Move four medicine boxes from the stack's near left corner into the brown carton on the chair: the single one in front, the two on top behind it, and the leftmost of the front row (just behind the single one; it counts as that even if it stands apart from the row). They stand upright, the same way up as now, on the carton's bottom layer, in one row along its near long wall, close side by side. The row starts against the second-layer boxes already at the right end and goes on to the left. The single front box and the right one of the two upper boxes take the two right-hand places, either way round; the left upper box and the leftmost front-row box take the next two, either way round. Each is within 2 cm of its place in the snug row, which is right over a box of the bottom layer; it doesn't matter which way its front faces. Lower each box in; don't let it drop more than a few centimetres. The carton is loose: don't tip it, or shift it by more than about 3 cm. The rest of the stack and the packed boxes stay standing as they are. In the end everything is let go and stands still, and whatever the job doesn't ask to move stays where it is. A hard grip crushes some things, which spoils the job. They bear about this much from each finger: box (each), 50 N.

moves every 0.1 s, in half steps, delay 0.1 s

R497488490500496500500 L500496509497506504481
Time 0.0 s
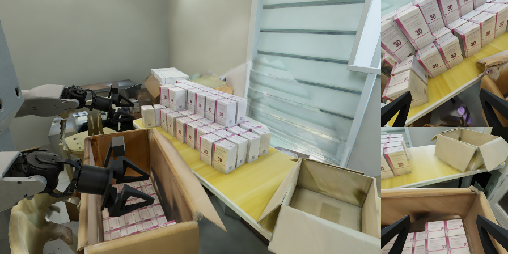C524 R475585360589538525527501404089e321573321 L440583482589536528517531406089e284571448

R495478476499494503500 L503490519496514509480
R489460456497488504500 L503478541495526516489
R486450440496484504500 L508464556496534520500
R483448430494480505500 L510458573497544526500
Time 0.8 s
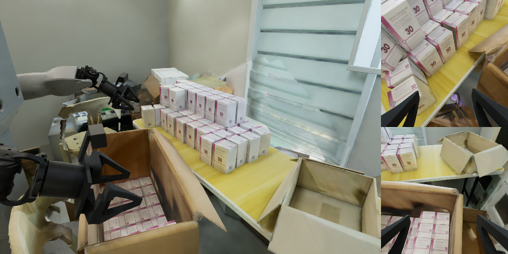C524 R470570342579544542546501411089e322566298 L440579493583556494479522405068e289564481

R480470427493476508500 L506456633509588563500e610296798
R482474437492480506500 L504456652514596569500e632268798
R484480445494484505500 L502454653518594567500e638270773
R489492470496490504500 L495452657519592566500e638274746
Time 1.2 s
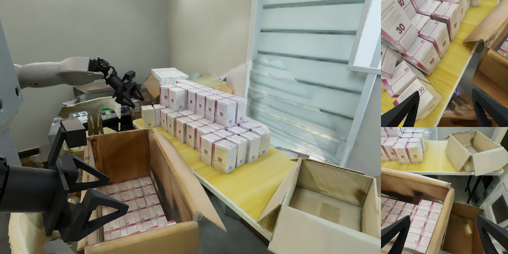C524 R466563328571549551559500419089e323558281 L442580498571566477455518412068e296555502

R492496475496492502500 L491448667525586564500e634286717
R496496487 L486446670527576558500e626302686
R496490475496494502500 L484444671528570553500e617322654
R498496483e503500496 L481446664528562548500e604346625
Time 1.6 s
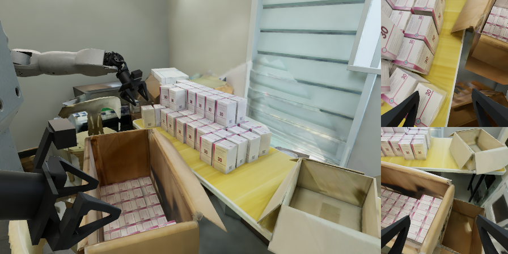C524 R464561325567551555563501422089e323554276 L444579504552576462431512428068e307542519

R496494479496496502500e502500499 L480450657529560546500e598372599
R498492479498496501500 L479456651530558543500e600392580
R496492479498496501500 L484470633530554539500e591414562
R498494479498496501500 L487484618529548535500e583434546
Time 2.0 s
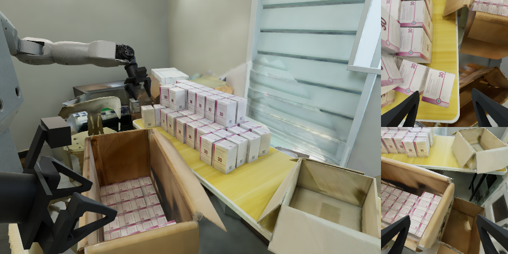C524 R464560321564552556566500425089e323553274 L444578513534585459417507445068e317532529

R497498486 L491498594525538528500e568452533
R500496487498496501500e504508507 L495508572520528522500e554466523
R500498491e504514516 L499510552513518513500e537478515
R505496493 L503510530508510507500e521488507
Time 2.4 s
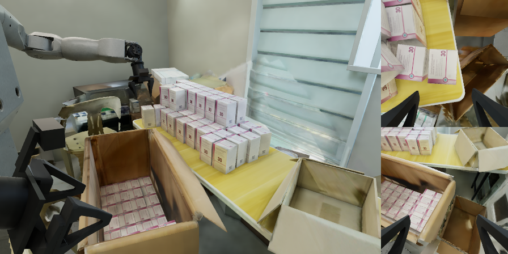C524 R462559320561554559569501428089e323552273 L443580522517591462409501460068e325527533

R504498496 L504504513
R503500496 L501504502
R503500496 L497504499
R503500496e499508512 L496502502
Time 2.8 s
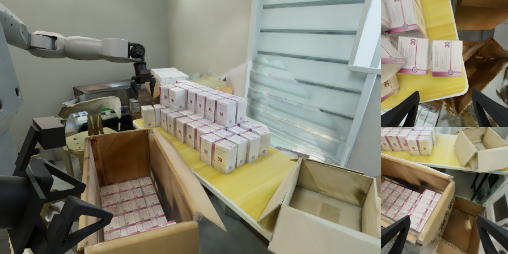C524 R462559320561553559569501428089e324553274 L444581525515592464408500462068e328526534

R503500496e499508512 L497500504
L495500503
L495500503
L497500504
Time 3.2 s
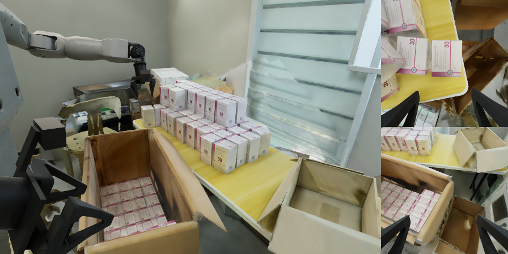C524 R463559319562553558568501427089e324554275 L444581525515592464408500462068e328526534

hold
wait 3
L500514496502500499492
L503528492502502499492
L503538487500502500495
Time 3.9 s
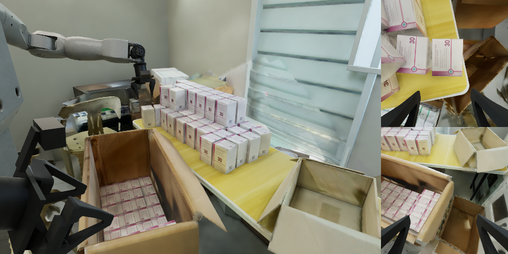C524 R463559319561553558568501427089e324554275 L444582525515593466407501462063e328527533

L505542482
L505538482
L504532485
L504524489
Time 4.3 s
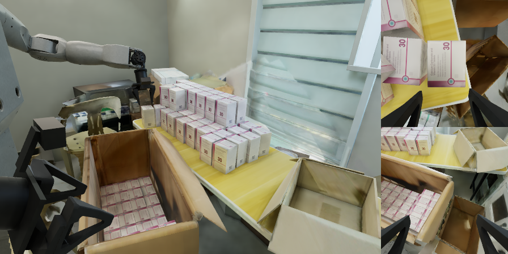C524 R463559319561553558568501427089e324554275 L444589523514593465407501463060e329530532

L504520491
L504514494
L502512495
L501506497
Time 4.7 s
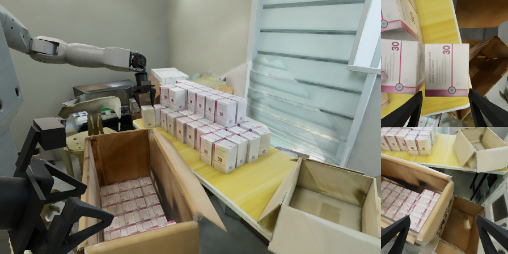C524 R463559319561553558568501427089e324554275 L445592522514593465407500463060e330531531

L501504497
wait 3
L501506493
L502508486
L501506488
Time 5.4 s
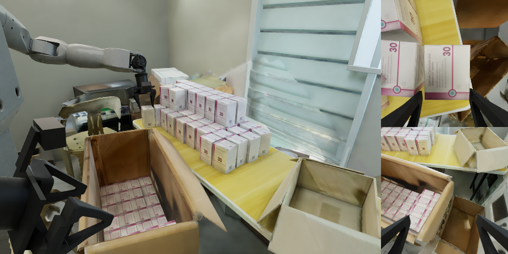C524 R463559319561553558568501427089e324554275 L445593521515593465407501463060e330532530

L499504494
L499500498500500500495
L500498500500500500495
L500498500500500500492
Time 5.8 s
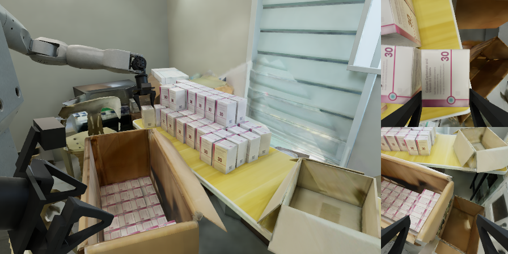C524 R463559319561553558568501427089e324554275 L445594520514593465407501463057e330533530

L500498500500500500492
L501498502500500500492
L501498502500500500492
L501498502500500500495
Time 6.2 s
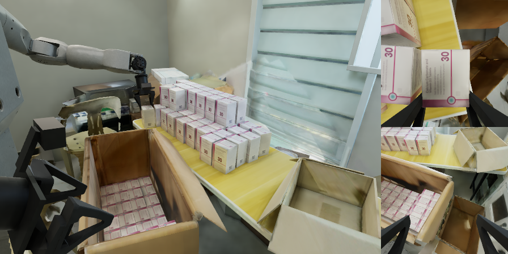C524 R463559319561553558568501427089e324554275 L445594520515593465407501463049e330533530

L500498500500500500492
L498500501500500500495
L498500501500500500495
L493486495500500500506
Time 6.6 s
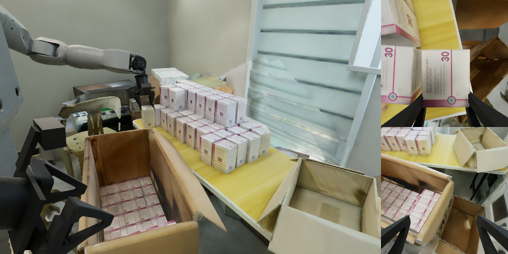C524 R463559319561553558568501427089e324554275 L445594520515593465407501463048e330532530

L485470487
L473450469496498502500
L468434462496494504500
L463426434492492506500
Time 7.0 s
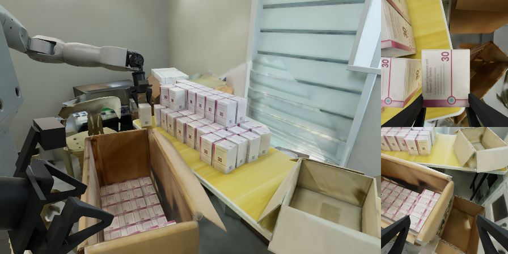C524 R463559319561553558568501427089e324554275 L442588514514592463407499462048e327530531

L462428410488488508500
L456440388482486509500
L453454383480484510500
L451464379483484511500
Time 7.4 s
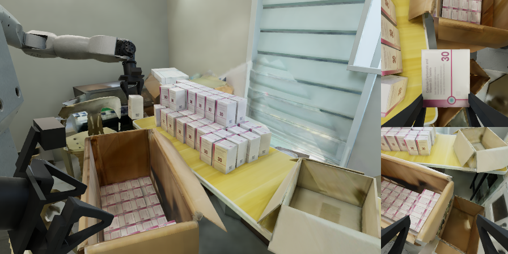C524 R463559319561553558568501427089e324554275 L435574496513589456412490453048e321526533

L454468376483486511500
L471472369483490506500
L486478364486492503500
L506488359489500501500
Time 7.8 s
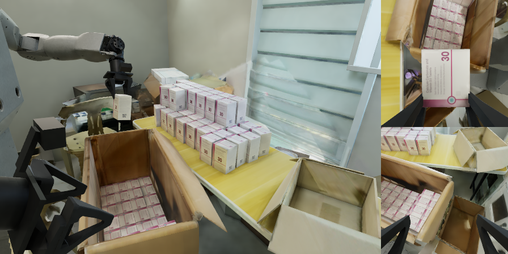C524 R463559319561553558568501427089e324554275 L428567473513585449419480446048e318529531

L520490356491506500500
L543488362498510496500e638406559
L565486352505510493500e680394556
L566506318506514495500e715404541
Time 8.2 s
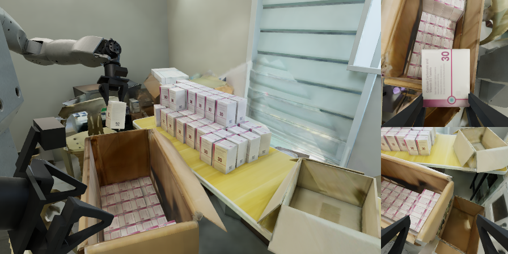C524 R463559319561553558568501427089e324554275 L429567455512582444417477449048e325533530

L567530284506516499500e749416519
L571554270511518499500e770422504
L577576259515518499500e788436482
L574606253518520500500e796454462
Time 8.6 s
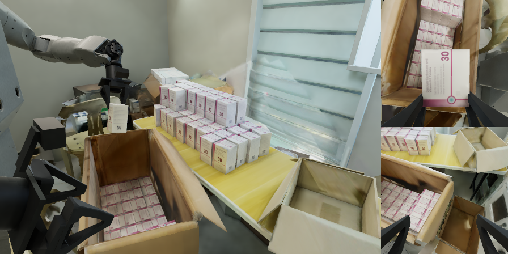C524 R463559319561553558568501427089e324554275 L433568445511581442416477451048e334530531

L571634252523520502500e800466443
L568660254526522503500e800478425
L563684259530522503500e797486406
L560702265535522503500e791496389
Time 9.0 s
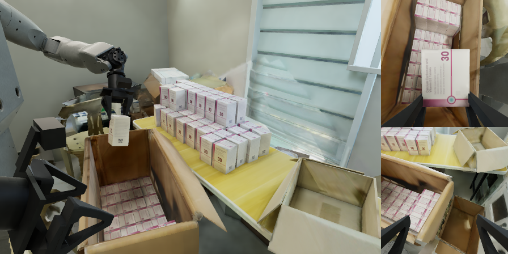C524 R463559319561553558568501427089e324554275 L438574430509580441415476454048e348532529

L556716271537524502500e779508370
L553718284537524502500e762516357
L548712300536522500500e736522350
L543696325533520499500e705524351
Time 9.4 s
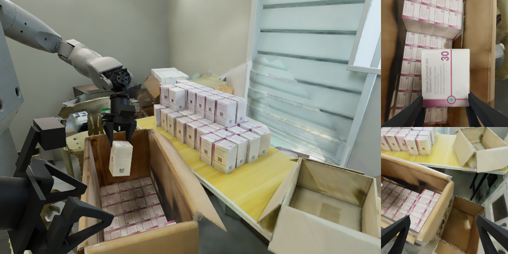C524 R463559319561553558568501427089e324554275 L443590411504584445413476457048e367534521

L538680347530518498500e675524357
L531656369526516498500e645522370
L528630390522514496500e617522384
L524598412516512496500e589518405
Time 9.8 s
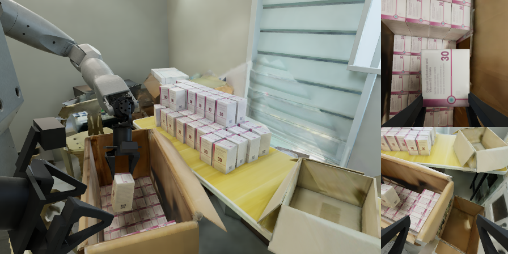C524 R463559319561553558568501427089e324554275 L446610396500589454411479459048e385538508

L520566432510508497500e561516425
L515534454504506498500e534510452
L511510472
L510506493
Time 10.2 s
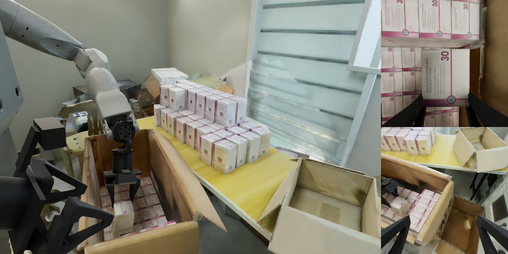C524 R463559319561553558568501427089e324554275 L448621384498591459409482463048e395541496

L508510498
L503504496
hold
hold
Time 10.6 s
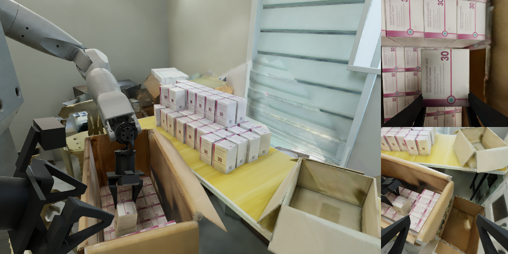C524 R463559319561553558568501427089e324554275 L449623385499591460409482462048e395541495

hold
L500498496
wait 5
L494510492
L486518485
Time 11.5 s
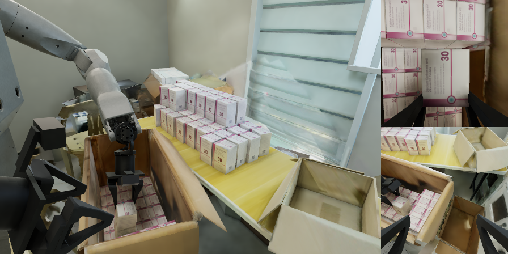C524 R463559319561553558568501427089e324554275 L449623385499591459409483463048e395541495

L477526476
L473530473
L477530476
L479528479
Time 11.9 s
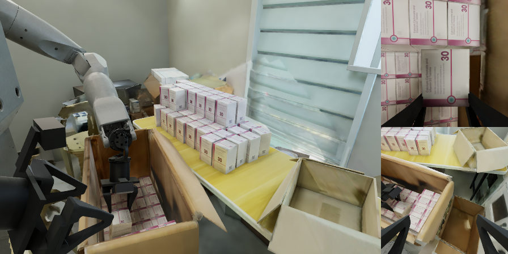C524 R463559319561553558568501427089e324554275 L446627380499591459409483463048e394545492

L486524485
L492522488
L496520493
L500518496
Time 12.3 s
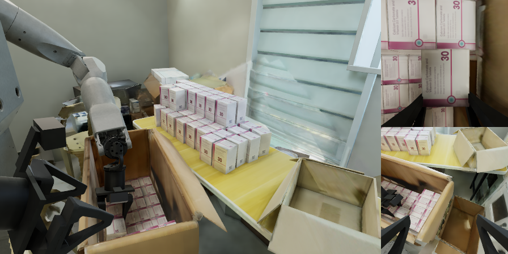C524 R463559319561553558568501427089e324554275 L443631377499591459409482463048e393548489

L501516497
L502512499
L502506499e492510493
Le493510495
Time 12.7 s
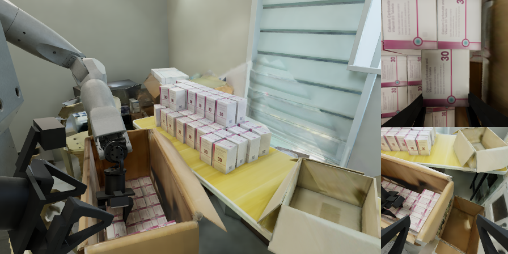C524 R463559319561553558568501427089e324554275 L443633376499591459409483463048e393549488

L496504500
L498504501
L498504501
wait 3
L498502501503500501514
